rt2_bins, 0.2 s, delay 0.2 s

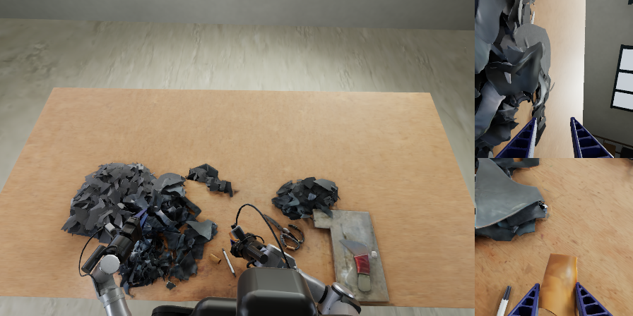R 355 77 68, 48 52 -70, 69 -72 -6, 34. L 417 465 184, 90 -16 -41, 40 -7 91, 33. Camera 64 44 1333, 49 3 -87, 5 -100 0

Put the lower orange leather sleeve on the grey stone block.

0 129 104 128 127 129 121 190 128 128 128 128 128 128 171
